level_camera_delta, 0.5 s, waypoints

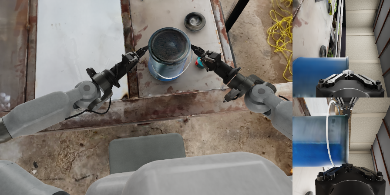R 171 682 408, -73 2 68, -2 -100 1, 0. L 5 681 404, 72 2 69, 2 -100 1, 0. Camera 848, 0 96 29, 100 0 0

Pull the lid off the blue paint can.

R474476481501492503500 L521475483501507497500
